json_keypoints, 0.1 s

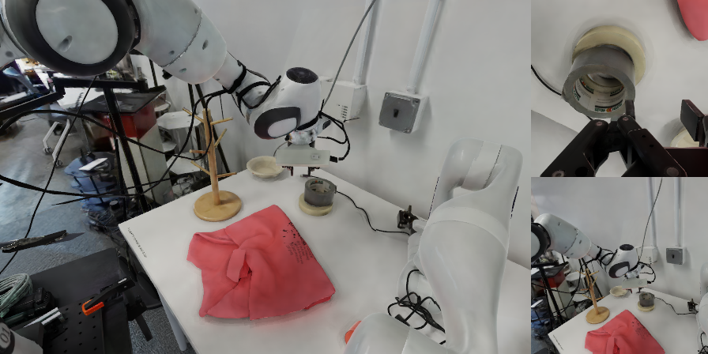R 758 171 151, 26 26 -93, -77 63 -4, 47. Camera 292 -408 598, 43 73 -53, 86 -50 0
{"arm": {"points": [726.1, 139.6, 262.2, 784.0, 149.7, 152.3, 731.7, 192.3, 149.4]}}

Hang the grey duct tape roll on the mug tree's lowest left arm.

{"arm": {"points": [748.8, 138.0, 243.1, 805.5, 148.3, 132.5, 754.5, 193.0, 131.3]}}
